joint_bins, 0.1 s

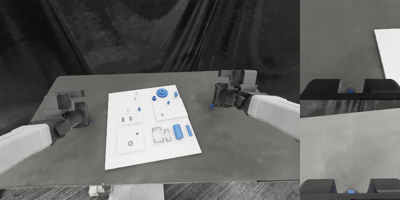R joints -10 113 77 -7 -1 0, 496 -334 49, 71 -11 -69, -16 -99 -1, 13. L joints 2 107 63 -1 0 -1, 457 267 26, 70 3 -71, 4 -100 0, 6. Camera 157 -11 544, 61 -2 -79, -6 -100 -2

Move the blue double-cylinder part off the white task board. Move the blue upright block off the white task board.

128 128 127 129 128 128 0 128 128 128 128 128 128 0
